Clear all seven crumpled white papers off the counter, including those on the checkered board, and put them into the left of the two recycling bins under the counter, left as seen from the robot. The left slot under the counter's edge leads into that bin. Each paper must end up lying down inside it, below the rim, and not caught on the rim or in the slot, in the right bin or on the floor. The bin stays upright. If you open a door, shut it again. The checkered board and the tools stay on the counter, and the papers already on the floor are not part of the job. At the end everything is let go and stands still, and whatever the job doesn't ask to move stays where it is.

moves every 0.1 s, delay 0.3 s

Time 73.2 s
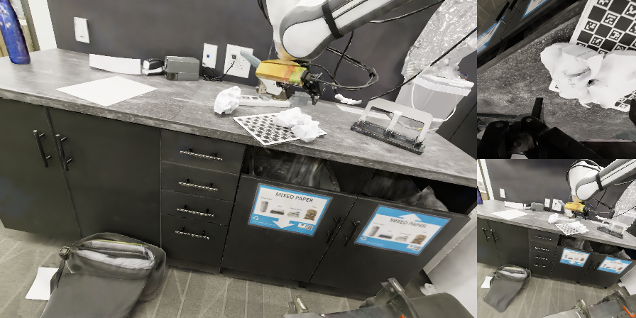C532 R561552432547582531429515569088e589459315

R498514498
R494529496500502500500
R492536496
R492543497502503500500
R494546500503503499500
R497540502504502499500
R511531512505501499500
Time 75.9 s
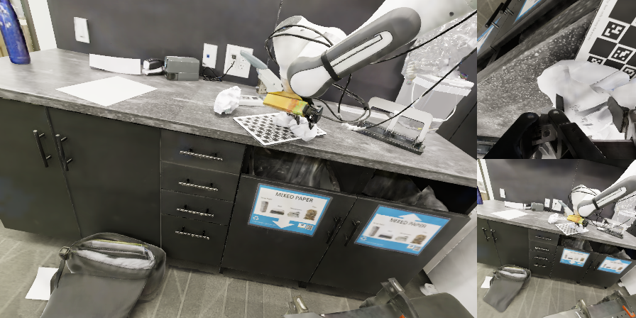C532 R573574440548583529431515571050e591469325

R500481497
R500460495
R500441492
R499449490
R501465487
R501484486496501500490
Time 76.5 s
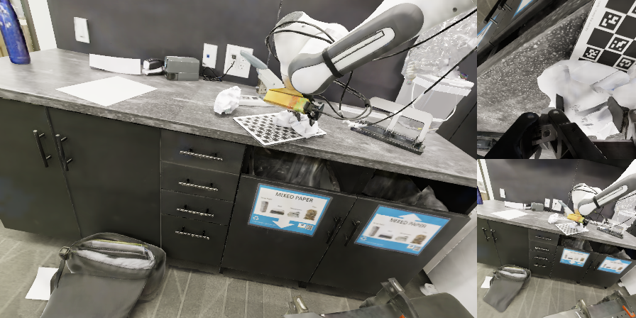C532 R573570441548582531431513571050e591468323

R501497485495502500490
R502501485495502500490
R501501485495502500490
R500499488496501500490
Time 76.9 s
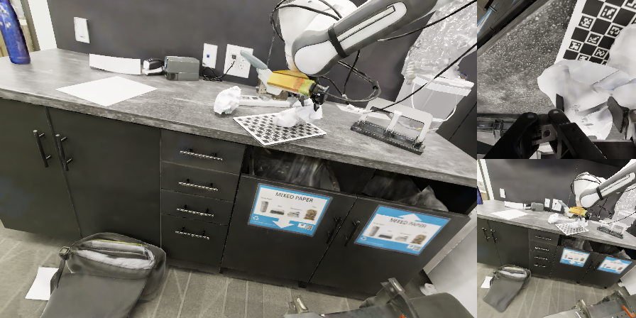C532 R572559442548581534430512571050e591463319

R500498492
R501497495
R501497497
R501498499
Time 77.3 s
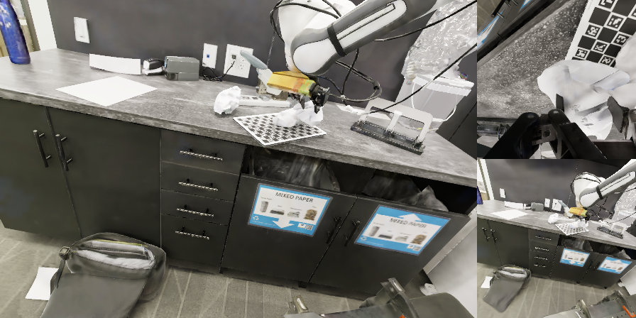C532 R572560439548582530431514571050e591463319

hold
hold
hold
hold
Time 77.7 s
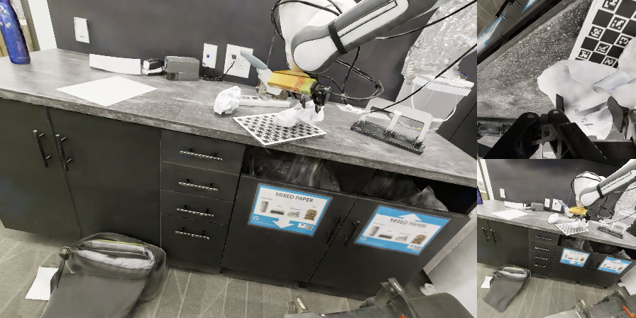C532 R573559438548583529431515571050e591462319

R500506487503502498490
R500512473505505495490
R500516462507507493490
R501511470508506493490
R502510469509505492490
R503511468510505491490
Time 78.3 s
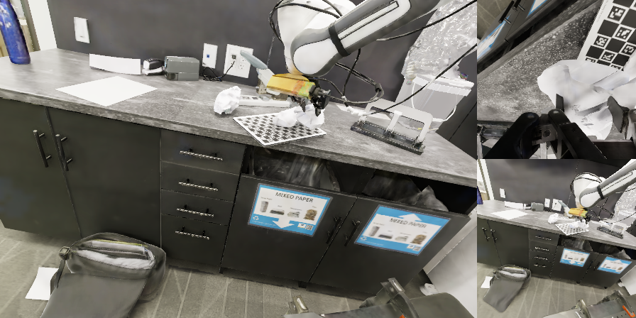C532 R572562434550582528433516573050e591461317

R503514465511506490490
R503510474510505492490
R501512475510504492490
R502515476510503492490
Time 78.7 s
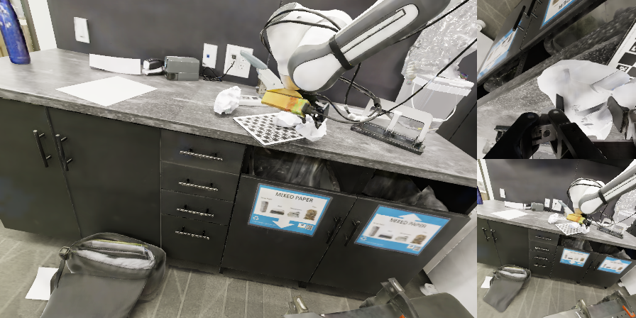C532 R572567422556578528439517577050e589458314

R501520472511503491490
R500515480509501493490
R499519483510500493490
R499524486510499493490
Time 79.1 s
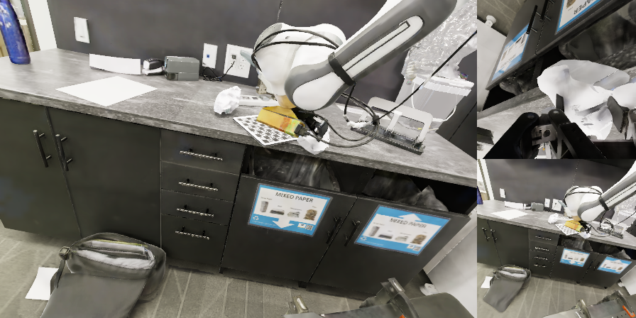C532 R572573412563572529444517581050e586457312

R499531485510498493490
R497526491508498495490
R496533498508496495490e486516516
R497538504508494495490e485521521
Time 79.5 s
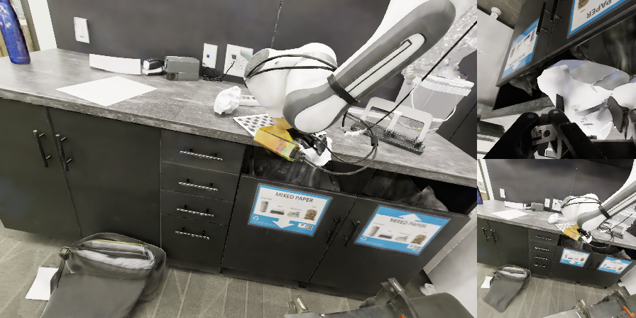C532 R573579403569565532446516583050e584457312

R497546506508493495490
R495539507507494496490
R495540515507493496490
R496541523507491495490
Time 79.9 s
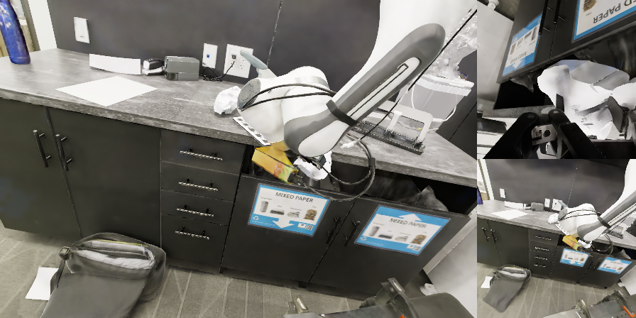C532 R574588399571559537445516582050e581460315

R496545530508488495490
R495538527507491496490
R495534535508490496490
R494530545509488495490
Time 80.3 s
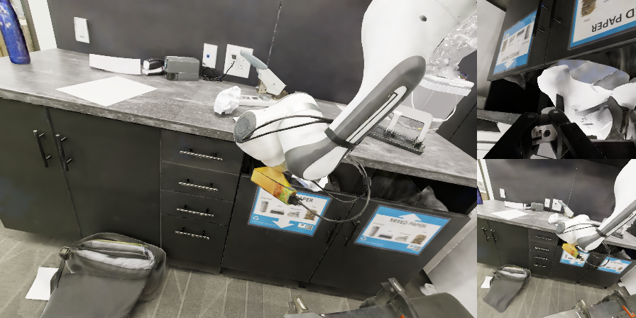C532 R575598399572554544440516578050e579466321

R495529553510486494490
R494525543508489496490
R494523545508489497490
R494520549509488497490
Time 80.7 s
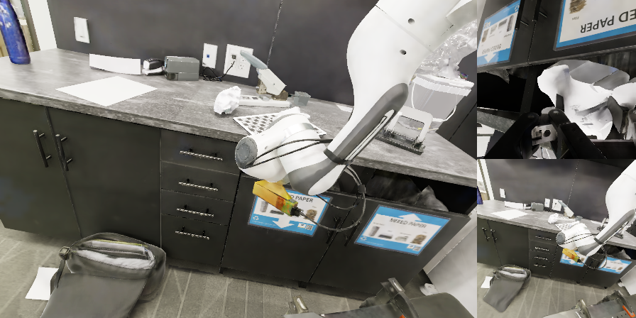C532 R577606406570548553433516573050e578473326

R494518556510487496490
R494517545509489497490
R493519546508489498490
R493519549509488499490
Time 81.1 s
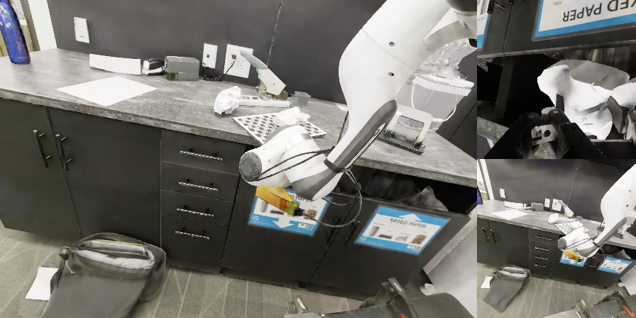C532 R579610417566541562427516567050e577480331

R493518553509488499490
R492518543507490500490
R491519539506490501490
R489519535505490501490
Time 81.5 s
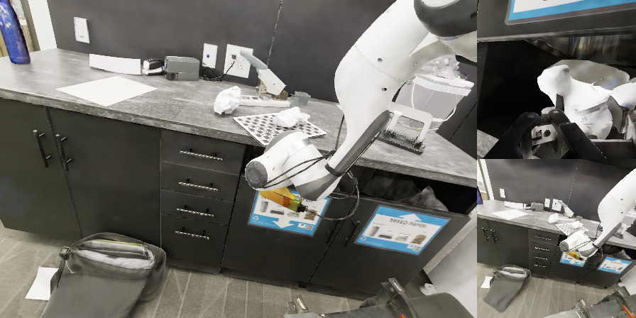C532 R581611429562534570422515561050e577486334

R489518534505490501490e504528511
R490518531505491502490e506527511
R490518526504493502490
R491517522503494503490
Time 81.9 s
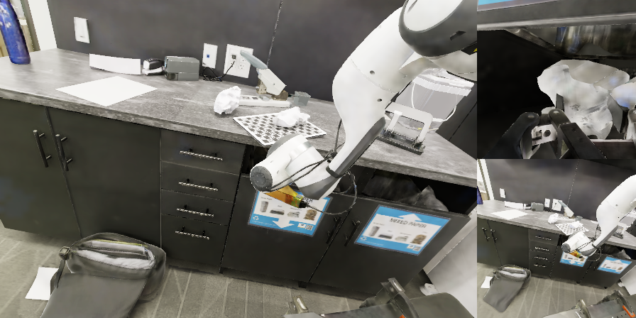C532 R582612438559529576419513557050e578491336

R489517520502494503490
R489516519502494503490
R489516519502494503490
R490516519502494503490e511521508
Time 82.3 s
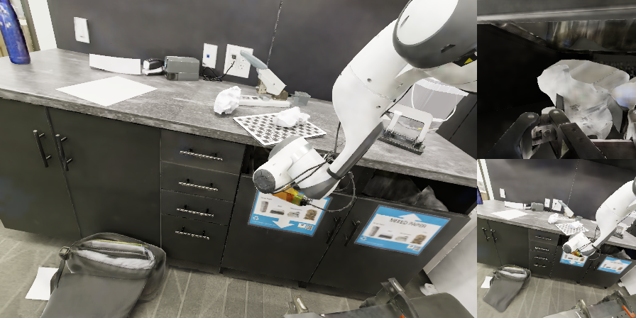C532 R582613443556526579417513555050e579494338

R490517517502494503490e512520507
R491517513501495503538
R491515510501496502538
R490514508501496502538
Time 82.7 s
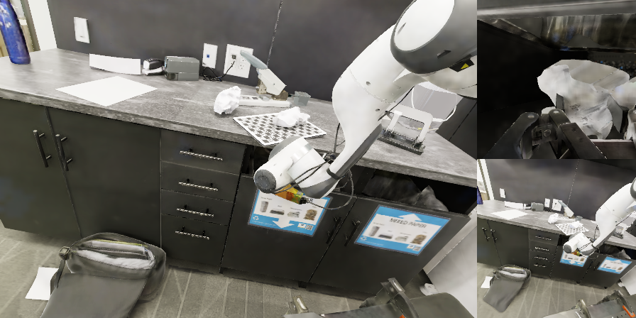C532 R582613447554525580416511553050e580496339

R488512508501495501530
R488512508501495501520
R491512506500497501511
R495509504
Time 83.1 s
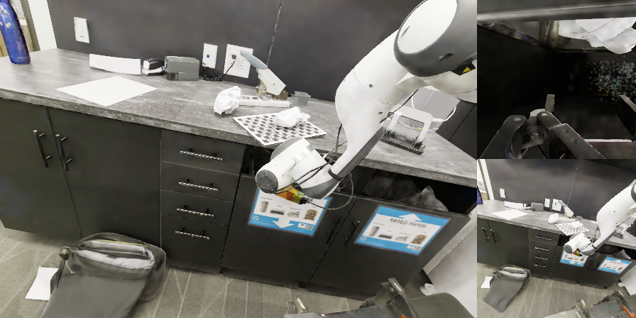C532 R582615448553525581415510552072e582498339

R498505503
R499502502
hold
hold
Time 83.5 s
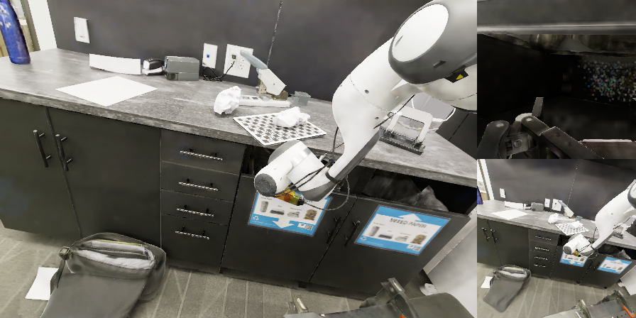C532 R580617449551525582414510550088e582500340

hold
R500499498
R500498498
R500498498
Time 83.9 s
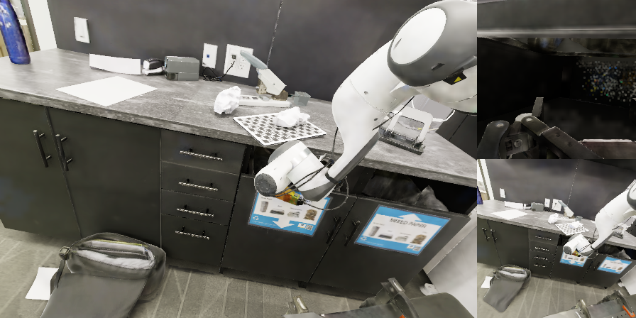C532 R580618450550525583414510550088e582501340

R500498498
R500498498
R500498498
R500498498
R500498498
R500498498
R500498498
R500498498
R500498499
R501499499
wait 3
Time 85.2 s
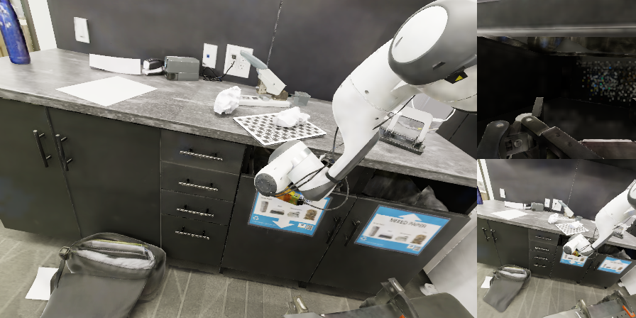C532 R580618450550525583414509550088e582501340

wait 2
R499497486498500500500
R497494471496499500500
R496490458495499499500
R497489464496499499500
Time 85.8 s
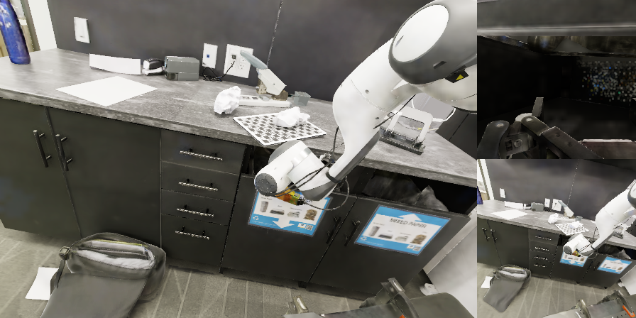C532 R580618449550526583414510549088e582500340

R497484461495500499500
R498480458495501499500e509464486
R497478453494501500500e510461484
R499480462496501499500
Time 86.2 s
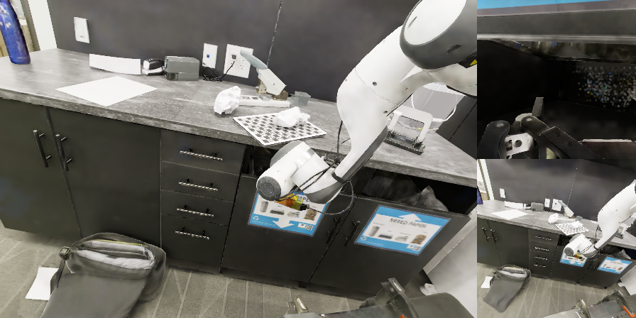C532 R578617441548529583412512547088e582494338

R500469458494502500500
R500459452493503501500
R497444451491504503500
R495432452490504505500
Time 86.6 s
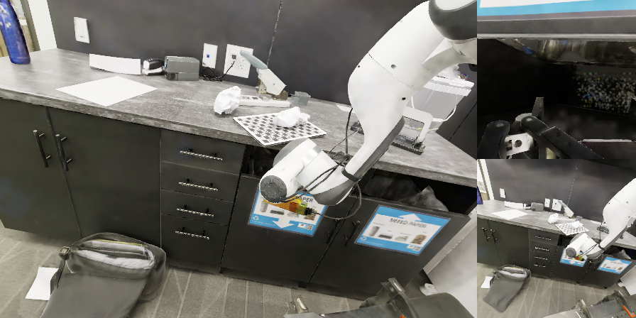C532 R576613429547535581412513545088e584484334

R493422466490506507500
R492416477491507509500
R485419497492508511500
R479423512493509512500
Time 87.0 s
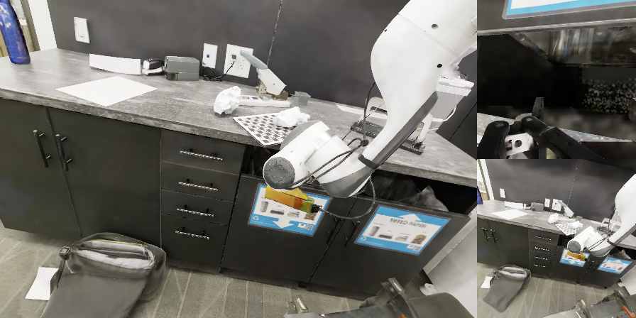C532 R574600416548544576413511548088e586469324

R472435530493510513500
R466446544493510514500
R465462551493508513500
R467476552494507511500
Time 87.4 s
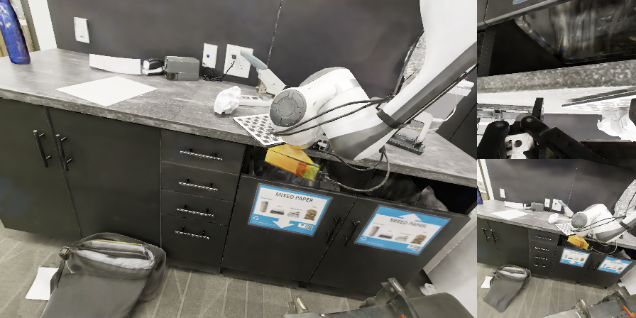C532 R570577414549555568417505556088e586454308

R470487549494506510500
R476497540494504508500
R479501536494504506500
R482501532494504505500
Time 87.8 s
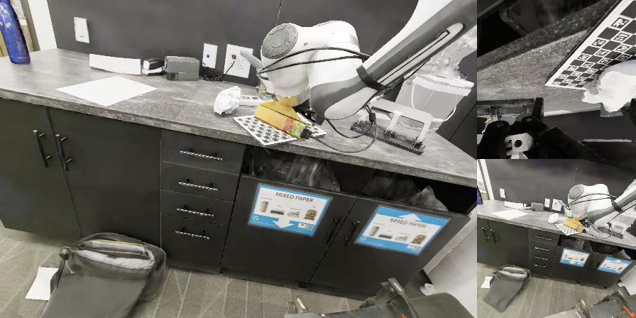C532 R561562425547563562422497563088e586452305

R483500529494504504500
R484499526495503504500
R486500523495503503500
R488501520495503502500
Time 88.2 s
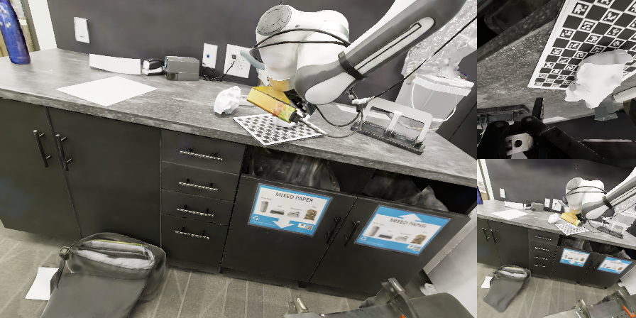C532 R556560433545568558425493565088e586456311

R489502518495503502500
R490502516496503501500
R490502515496502501500
R490502515496502501500
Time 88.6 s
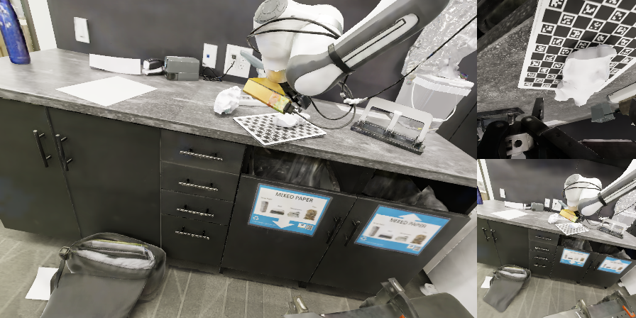C532 R553558438543570557426492567088e586458314

R492503512496502501500
R494503510496502501500
R495504508496502500500
R496504507496501500500
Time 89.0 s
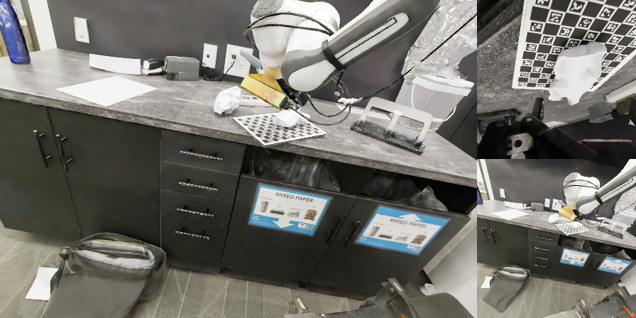C532 R551557440543571556427491568088e586460316

R496505506496501500500
R496505506496501500500
R497504506497501500500
R497502505
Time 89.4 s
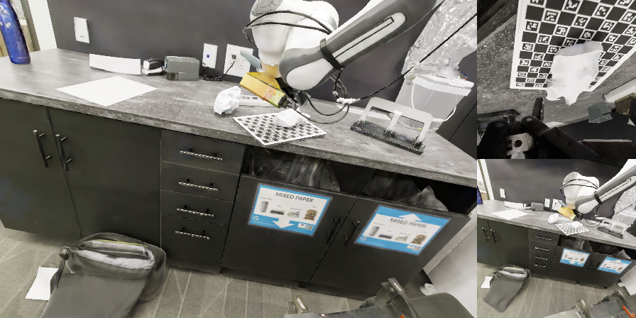C532 R551557441543572555427490568088e586461317

R499501504
R500499502
hold
R501498499
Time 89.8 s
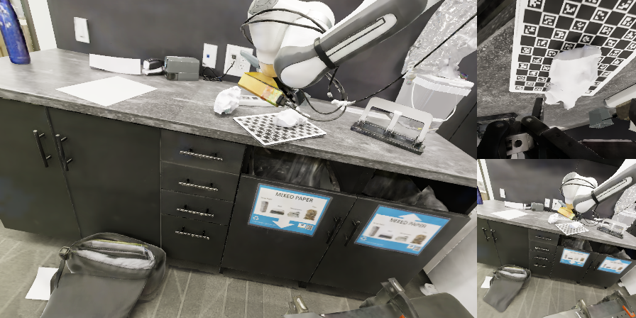C532 R550558442543573553428492569088e585462318

R500499498
R501499498
R501499498
R501499498
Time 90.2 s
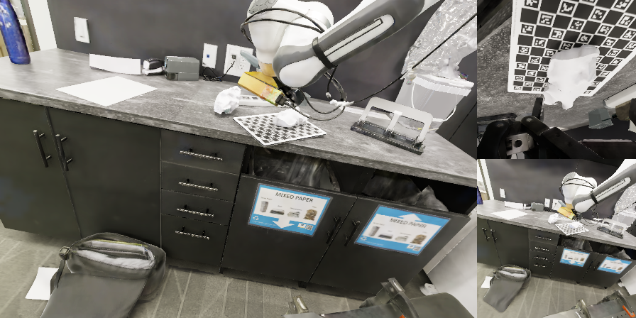C532 R550558443543573553428493569088e585463319

R501499498
R501499498
R501499498
R508510505500499499500
R515522512500498498500
R518527515500497498500
R520534522501496498500
R520537529501495500500
R514530528502495501500
R512528530502496501500
R510527530502497501500
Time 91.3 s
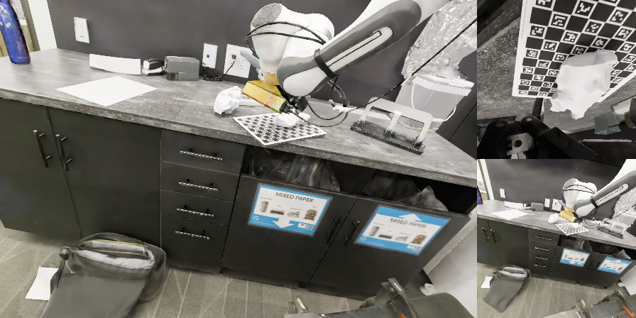C532 R555565444545573551428496569088e586466322

R508523529502497501500
R506522527503496501500
R503515522503496500460
R501510518503496500460
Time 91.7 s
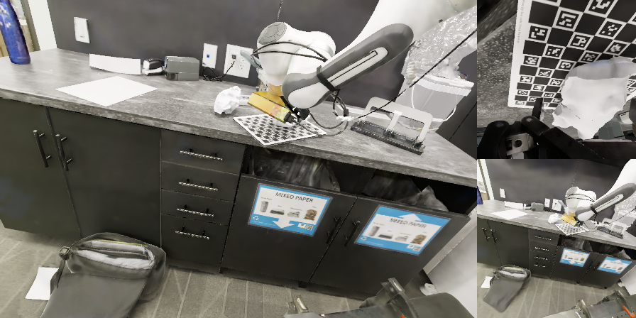C532 R560573449544574551427496569088e588471326

R498506514502497501460
R497503512502497501460
R497503511502497500460
R497504511502497500460
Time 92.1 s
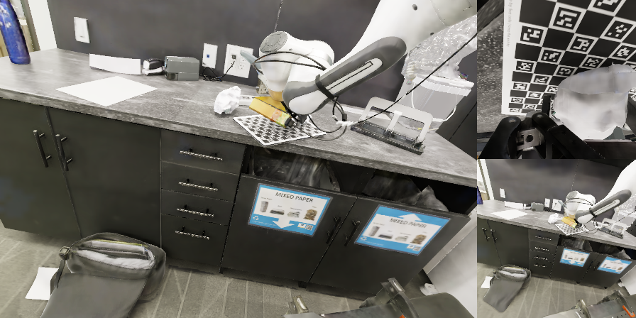C532 R562577452544573552427496568069e589474329

R498504509502497500460
R499504507501498500460
R500504504501499500460
R500504501
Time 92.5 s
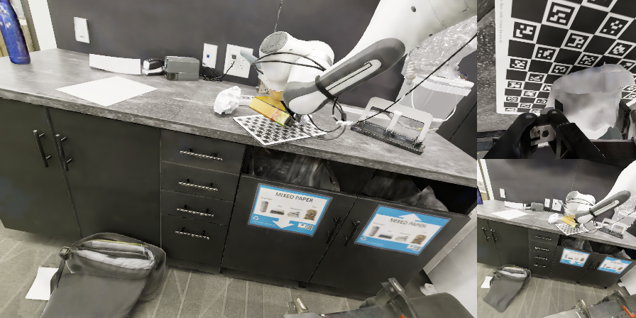C532 R562577454543573553426495567052e589475329

R500504500
R500503499
R500503499
R499495496
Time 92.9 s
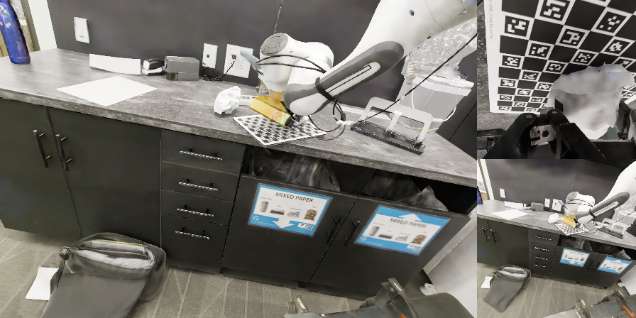C532 R562577456543572555425494566052e589476330

R499486493
R498466486
R498445479
R499448478
R502459477e499466473
R505475478e499474479
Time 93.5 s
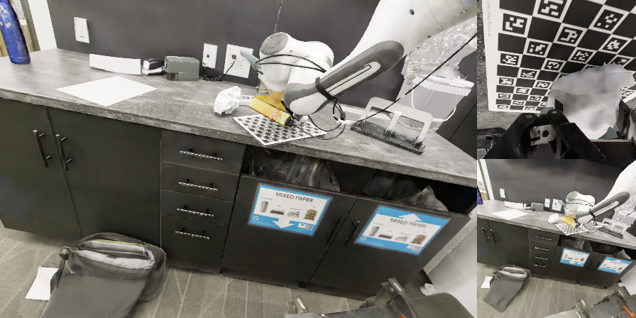C532 R561575456542572555425494566052e588475329

R506487479497501499490
R506491482497501499490
R506491484
R505489487
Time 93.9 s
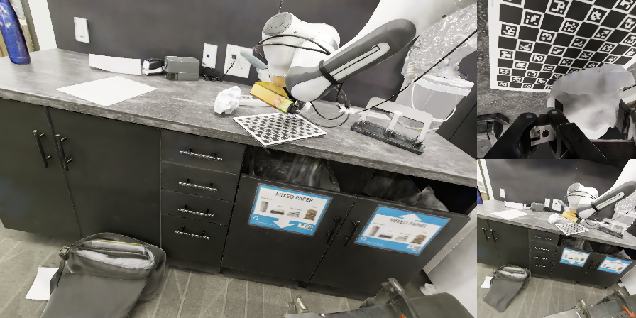C532 R560565455541571556425492565052e588470325

R504489491
R502492494
R502497497
hold
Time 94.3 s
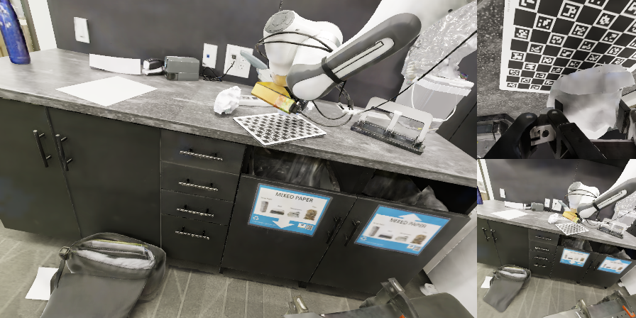C532 R561564452542573555425494566052e588468323

R501503501
R500503502
R499502503
R498501503
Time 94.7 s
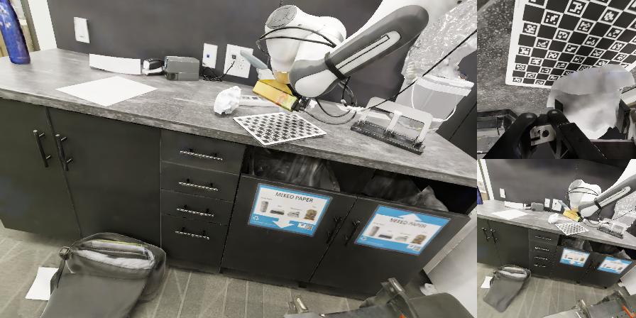C532 R561562450542572554425494566052e588465321

R498501503
R498501503
R498501503
R498501503
R500503489501502499490
R502505474503505498490
R505507460504507497490
R506503460504507497490
R509499455506507495490
R512496452507507494490
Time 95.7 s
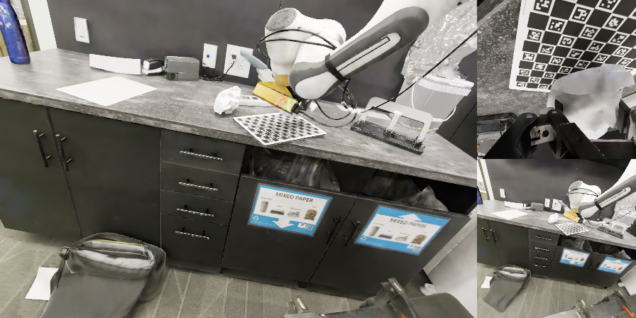C532 R561565447543573553426494567052e588465321

R514497447508507494490
R512496455507506494490
R513498455507506494490
R513501455508506494490
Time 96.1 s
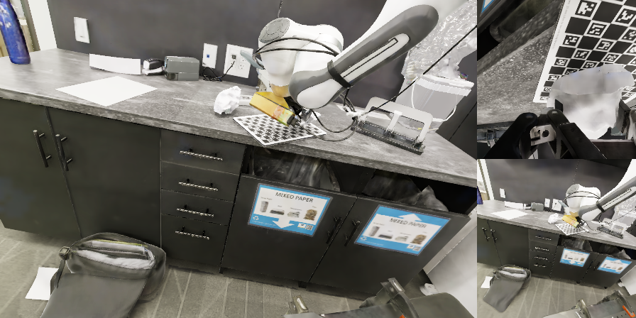C532 R562569436548571551431495572052e587461317

R513505453508506494490
R511503461508505494490
R511507463508504494490
R511511465508504494490
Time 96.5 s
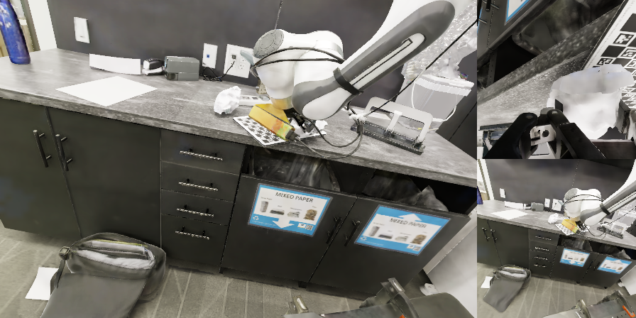C532 R564572424554568550435496576052e585458313

R512517463508504493490
R510513471507502494490
R509520479507500494490
R509528486507499494490
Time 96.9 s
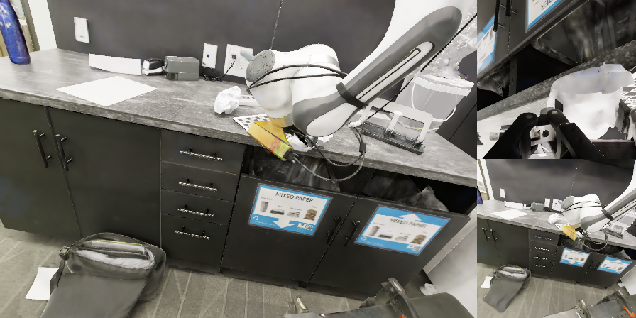C532 R566578413560564549439496579052e583456311

R510537489507499494490
R508533493506499495490e488516517
R507535503506497495490e488522522
R506535512507495494490
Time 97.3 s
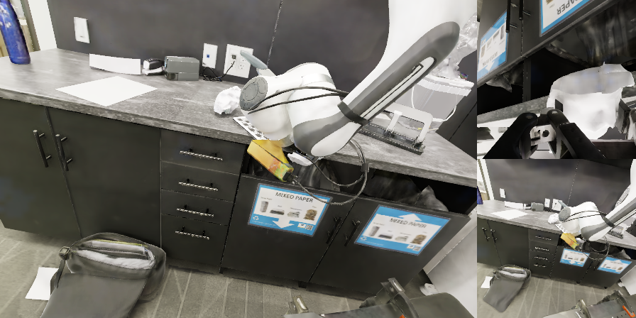C532 R569585405564559550439497580052e582458312

R506538519507493494490
R504532519506495495490
R504530527507493495490
R503528536508492494490
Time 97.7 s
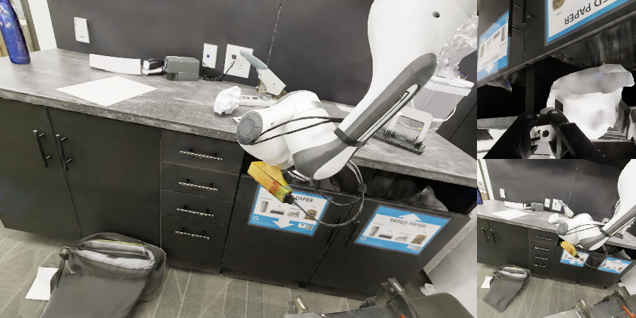C532 R571596403565554553437499578052e579464319

R503528543508490493490
R502524536507492494490
R502521539507492494490
R501518544508490494490
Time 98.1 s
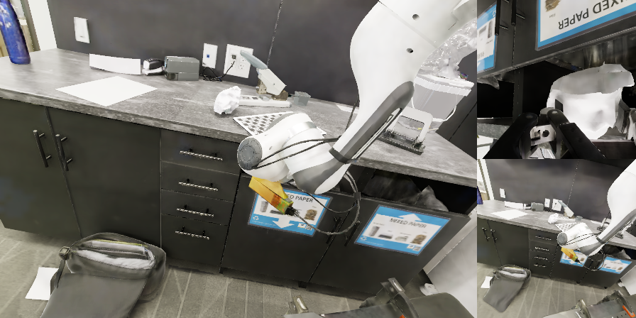C532 R574605409564548559432501573052e578472326

R502517550508489494490e502536520
R501514542507491495490e505531517
R503513543507491496490
R503512546506491496490
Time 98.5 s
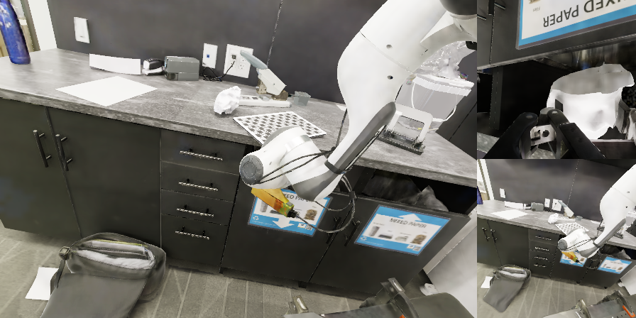C532 R575612419562542566426503567052e577481331

R504511551506490495490
R503509542505491496490
R501510539504492496490e511528512
R499510535503492497490e513526510
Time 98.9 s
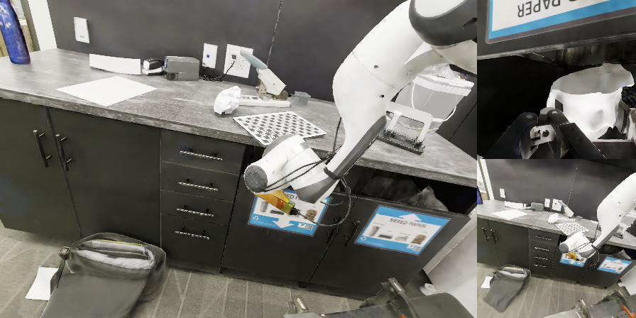C532 R577615431558535573421503561052e578489336

R499509534503493498490
R500507530502494499490
R498506525502494499490
R495506521501494500490
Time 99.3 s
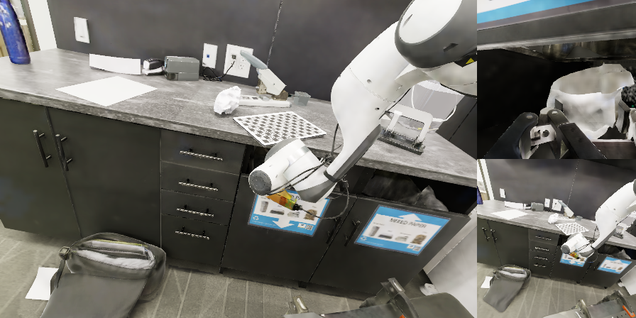C532 R579617441555530578418504557052e580495338

R494505518501494500490e513514505
R495505517500495500490e514513505
R496505516500495500490
R498505515501496500490
